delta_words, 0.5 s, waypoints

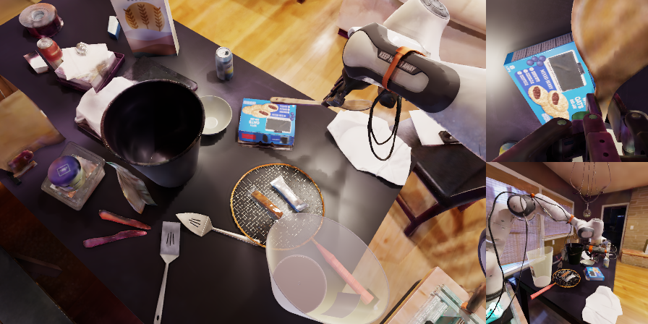R 238 697 549, -32 94 10, -43 -5 -90, 14. Camera 959, 0 89 46, 100 0 0

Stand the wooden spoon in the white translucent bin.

R left 18 up 136 near 195 tipnear 8 cw 8 tipright 11 close 13
